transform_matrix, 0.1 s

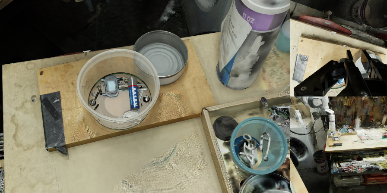R 528 43 142, 1 12 -99, 34 93 11, 22. Camera 828 -185 562, -30 34 -89, 74 67 0
matrix: -0.941 0.338 0.012 0.528 0.337 0.934 0.117 0.043 0.028 0.114 -0.993 0.142; gripper: 0.022

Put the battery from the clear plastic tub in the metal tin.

matrix: -0.879 0.472 0.066 0.564 0.476 0.866 0.150 0.023 0.014 0.163 -0.986 0.140; gripper: 0.021
